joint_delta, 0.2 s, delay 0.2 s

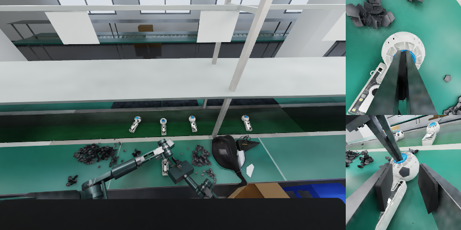R joints -103 95 67 -69 -43 -19 44, 455 11 64, 77 58 -26, 52 -81 -27, 29. L joints -104 -105 148 -65 8 79 -101, 503 60 66, 24 1 -97, 63 -77 15, 0. Torso joints 225. Base. Camera 106 -1 894, 69 0 -72, -1 -100 0

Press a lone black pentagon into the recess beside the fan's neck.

R479479486459502514511499 B500500500
